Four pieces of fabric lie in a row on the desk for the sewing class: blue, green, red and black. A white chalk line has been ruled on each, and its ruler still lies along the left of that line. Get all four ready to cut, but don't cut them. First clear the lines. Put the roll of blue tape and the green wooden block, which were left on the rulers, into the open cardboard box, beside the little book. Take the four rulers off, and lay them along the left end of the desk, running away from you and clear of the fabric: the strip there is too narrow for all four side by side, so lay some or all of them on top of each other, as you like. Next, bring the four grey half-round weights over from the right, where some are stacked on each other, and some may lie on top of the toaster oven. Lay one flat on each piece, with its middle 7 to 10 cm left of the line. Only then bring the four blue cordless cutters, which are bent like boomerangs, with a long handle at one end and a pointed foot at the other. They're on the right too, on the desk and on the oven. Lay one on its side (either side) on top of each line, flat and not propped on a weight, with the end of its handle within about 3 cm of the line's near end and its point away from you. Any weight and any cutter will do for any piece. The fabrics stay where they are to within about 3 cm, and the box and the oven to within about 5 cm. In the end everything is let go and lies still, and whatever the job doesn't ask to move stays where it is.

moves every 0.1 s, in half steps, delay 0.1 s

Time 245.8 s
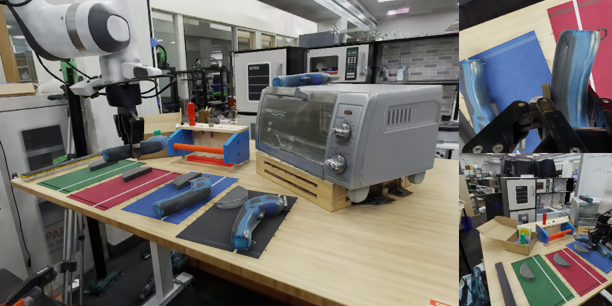C516 R436553424499600498437501578034e418422327

R443572506504498497490
R459552505
R469548507
R478544507503502499490
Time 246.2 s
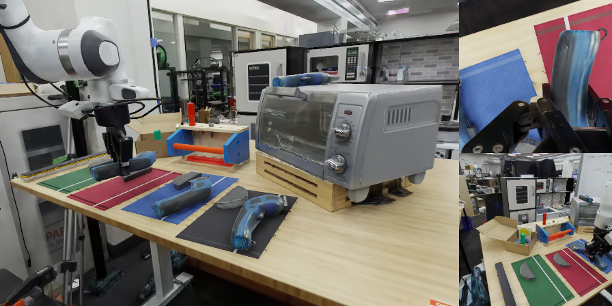C516 R428563424500600498435501576034e419424334

R481542506
R482536504
R484532505
R488526505
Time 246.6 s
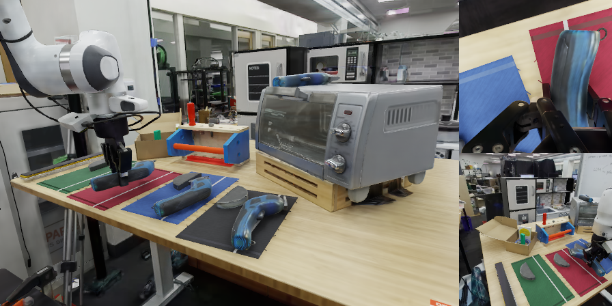C516 R427570424500600498434501575034e420426339

R491520504
R493518505
R493512505503504499490
R493512505
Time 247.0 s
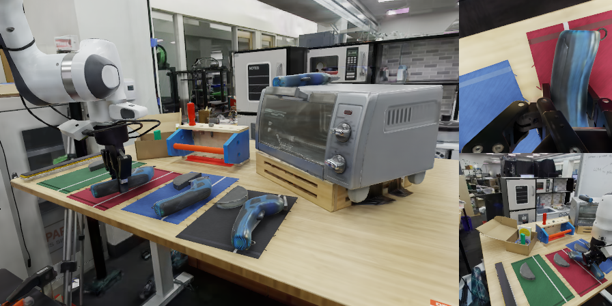C516 R426573424500600498433501575034e421427341

R495510506
R495510506504504500490
R495508506504506500490
R495504504503506499490
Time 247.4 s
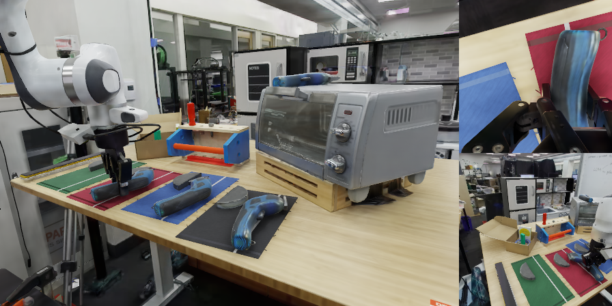C516 R426576424500600498433501574034e422428343

R496500503503506499490
R497498505504506497490
R497496505504506497490
R497496505504506497490
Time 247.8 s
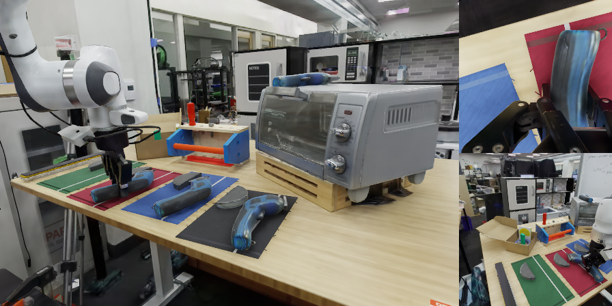C516 R426577424499600498433501574034e422428344

R496496503
R497498501
hold
hold
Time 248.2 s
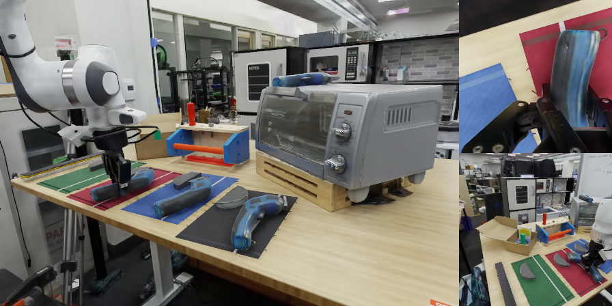C516 R425576425500600500435500576034e422428344

R502498496
R502498496
R501496498
R501496498
R501496498
R501496498
R501496498500500500518
R501496498500500500518
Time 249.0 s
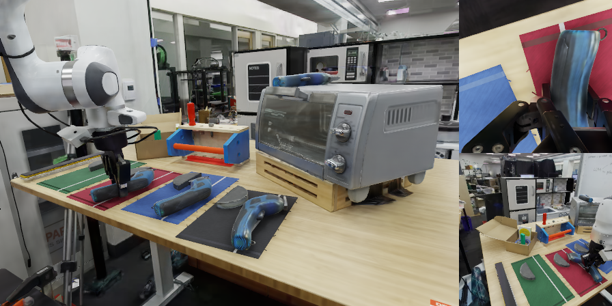C516 R425577425500600500435500576034e422428344

R501498498500500500518
R499500497499500502511
R498504495
R498506495
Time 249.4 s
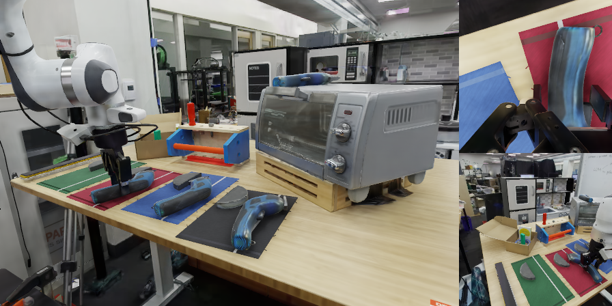C516 R425575425501600501435500576052e421428343

R500506496
R499506497
R500504500
hold
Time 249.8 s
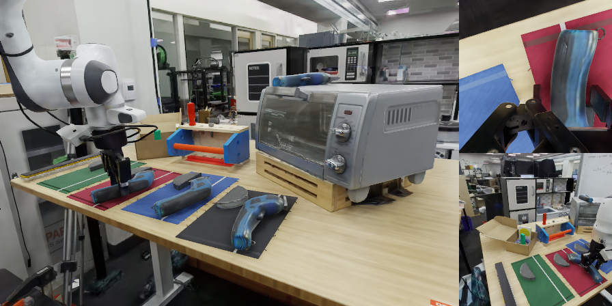C516 R425576424501600500435500576052e421427343

hold
hold
R501474503
R501444503
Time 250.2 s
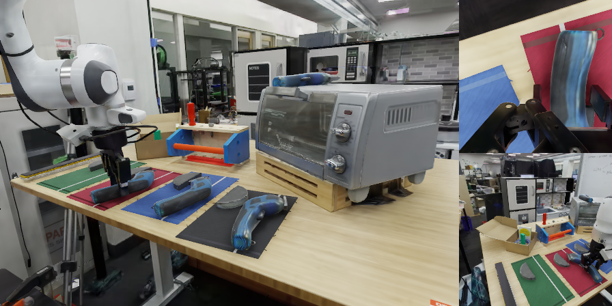C516 R425576424500600500435500576052e421427342

R505416503
R511394506
R525390509502498496507
R538394509502498496507
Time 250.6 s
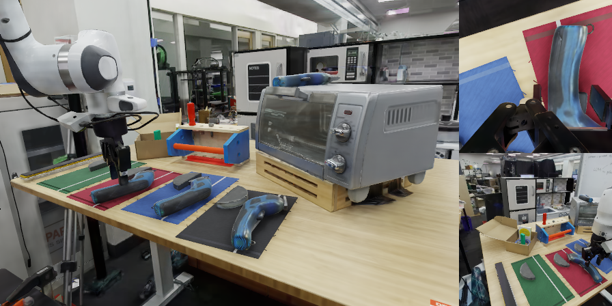C516 R426567425499600500435500576053e420425337

R553406510502500496508
R563418513
R572428517
R577434522499500497500
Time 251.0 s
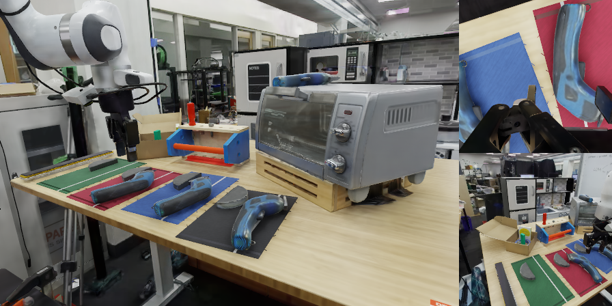C516 R434553427501600502435499576062e418422329

R578440523
R579442526499500497500
R582444525500500496500
R585446527
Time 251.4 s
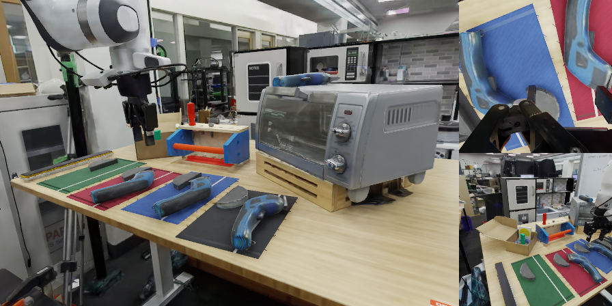C516 R445545430502600503435499576062e420422327

R587448528
R589450529500500496500
R590454531
R590456531498500495500
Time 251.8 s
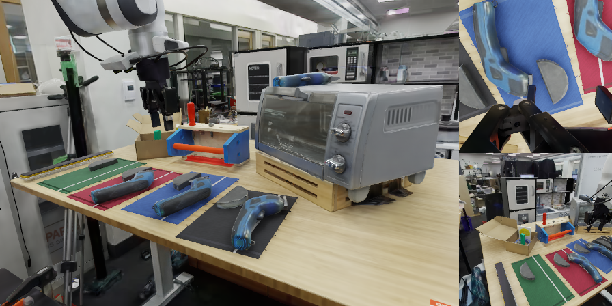C516 R457537433503600505436498577062e421422327

R591458534
R592458535498500495500
R594460536498500495500
R595460534497500494500
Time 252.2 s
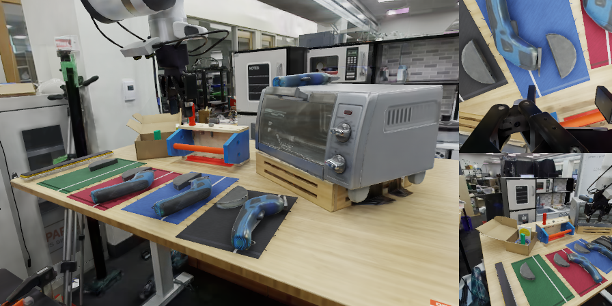C516 R469530437504600506436497577062e424423329

R595460534497500494500
R595458534497500494500
R597458535497500494500
R598458533497500494500
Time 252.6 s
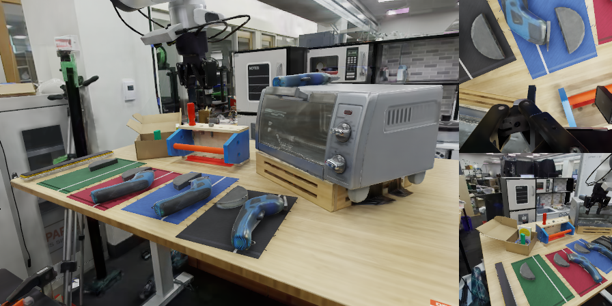C516 R481523440505600507437497577062e427424332

R598458533497500494500
R598460533497500494500
R597460535497502494500
R599460536497502494500
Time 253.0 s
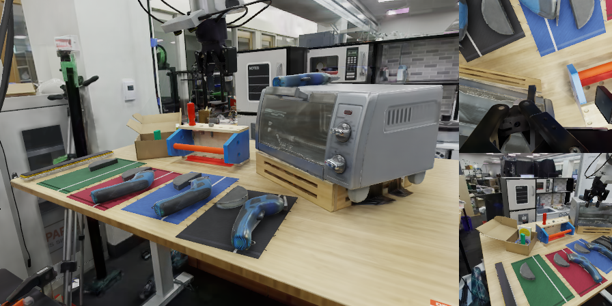C516 R494516444507599508437498577062e431426337

R599458536497500494500
R599458536498500495500
R599458536
R598458538
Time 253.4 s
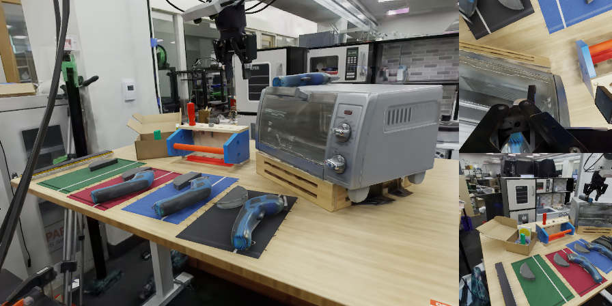C516 R507510447509599509437499578062e436430342

R597460539497502496500
R596460541
R598464542499502497500
R598466542
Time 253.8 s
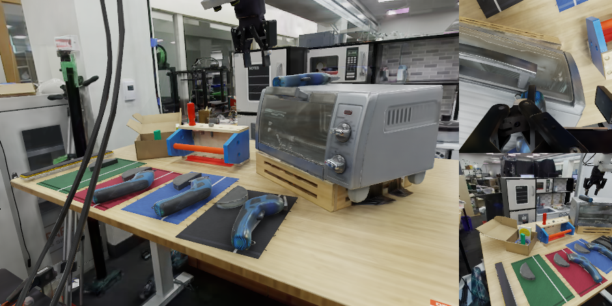C516 R519503450511599509437500578062e442435347

R574478535
R570484534
R565488532
R563488531501502498500
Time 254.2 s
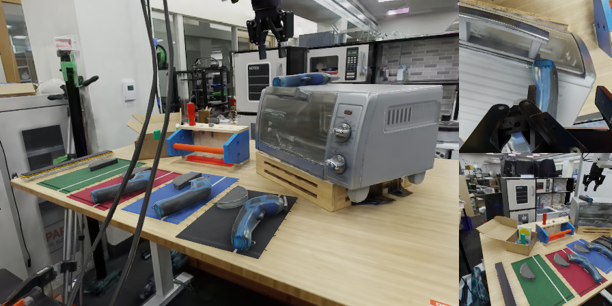C516 R529499454511599509437500578062e448442353

R554492526
R547504522
R540510519
R535514516
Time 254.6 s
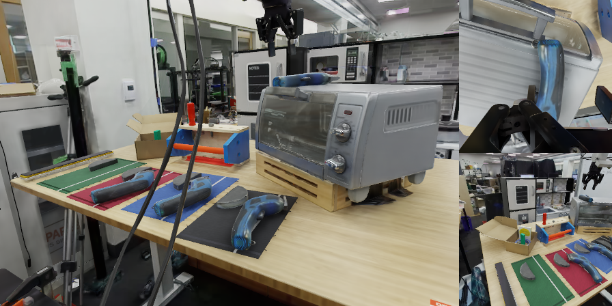C516 R536498456511599510437499578062e453449358

R532514512
R530514511
R529512509
R528512508
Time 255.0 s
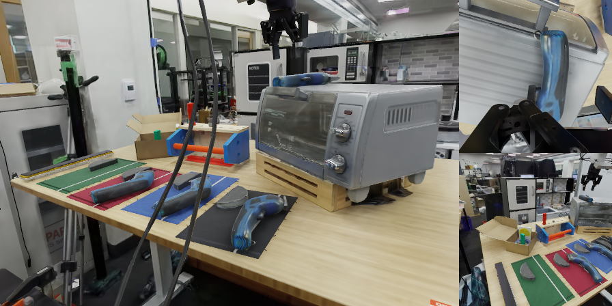C516 R539499458511599510437499578062e456453360

R524510506
R520508506
R513504505
R512502504e505514507
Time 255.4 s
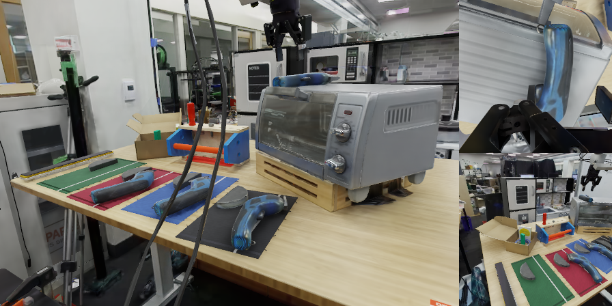C516 R541501458511599510437499578062e458456362

R511502501e504510505
R509502500e503508504
R507502499e501504503
R504502500
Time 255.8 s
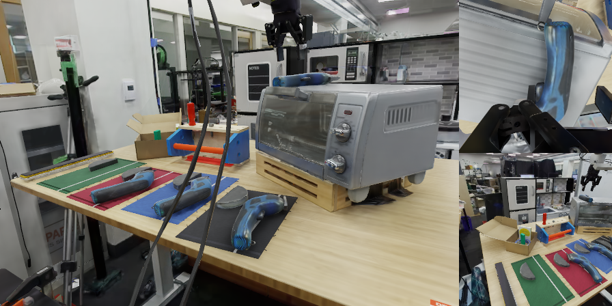C516 R542501459511599510437499578062e459458362

hold
hold
hold
hold
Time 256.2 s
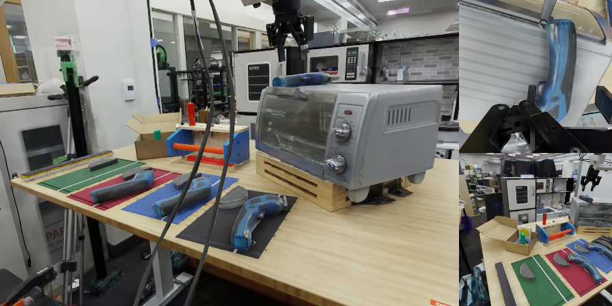C516 R542501459512599510438500578062e459459363

hold
R502522505
R504542509
R506542510e496496500
R507548508501500498500
R508544506e489476492
